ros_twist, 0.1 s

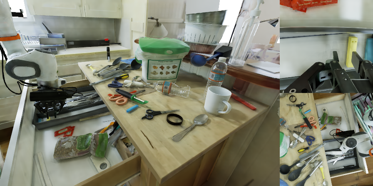R 311 107 -149, -13 5 -99, -92 36 14, 31. Camera 186 -630 330, 66 59 -47, 68 -73 4

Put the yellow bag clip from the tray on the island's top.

twist: {linear: {x: 0.009, y: -0.005, z: 0.001}, angular: {x: 0.00, y: 0.00, z: 0.00}}
gripper: {position: 0.032}
